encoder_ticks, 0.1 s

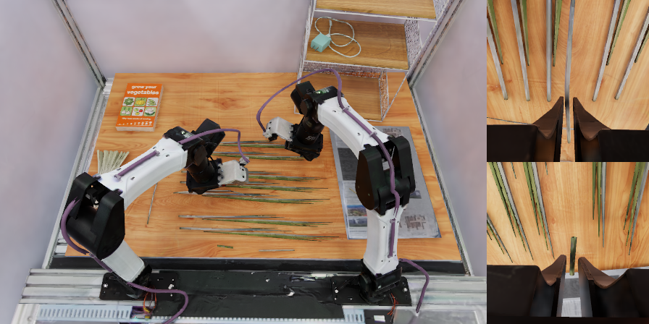R joints 22 118 100 -69 -9 -60, 370 -161 81, 1 17 -99, 99 -13 -2, 12. L joints -33 93 70 -60 8 53, 248 148 90, 2 -19 -98, -100 -6 -1, 5. Camera -168 8 960, 50 2 -86, 2 -100 -2
2298,3387,3183,1261,1943,1369,12,1674,3104,2840,1364,2141,2655,5

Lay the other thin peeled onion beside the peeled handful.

2298,3387,3183,1261,1943,1369,8,1678,3097,2844,1326,2145,2670,3
